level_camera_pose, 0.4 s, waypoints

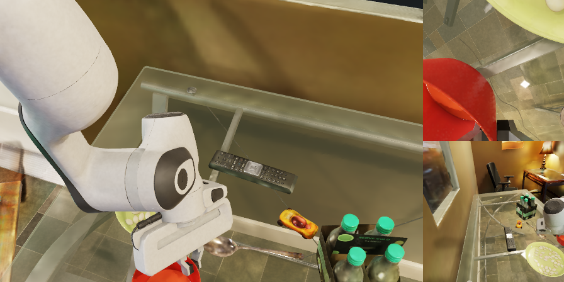R -37 763 390, 14 86 -50, 73 25 64, 3. Camera 801, 0 74 67, 100 0 0
R491691347514586450573525564003

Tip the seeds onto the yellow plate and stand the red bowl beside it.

R491691347514586450573525564032
